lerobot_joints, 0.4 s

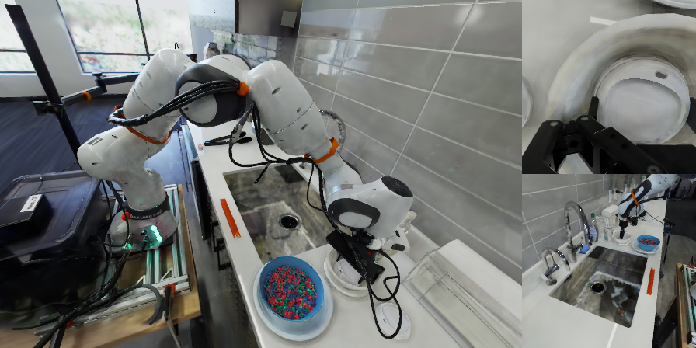R joints -38 41 5 -98 -3 139 -43, 558 -372 24, 1 1 -100, -17 98 1, 80. Camera 123 -609 634, 33 75 -57, 93 -36 7
{"j1.pos": -38.2, "j2.pos": 41.1, "j3.pos": 4.7, "j4.pos": -97.9, "j5.pos": -3.1, "j6.pos": 139.2, "j7.pos": -43.2, "grip.pos": 91}

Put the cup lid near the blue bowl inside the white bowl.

{"j1.pos": -37.4, "j2.pos": 40.5, "j3.pos": 4.0, "j4.pos": -98.9, "j5.pos": -3.7, "j6.pos": 139.6, "j7.pos": -42.2, "grip.pos": 63}
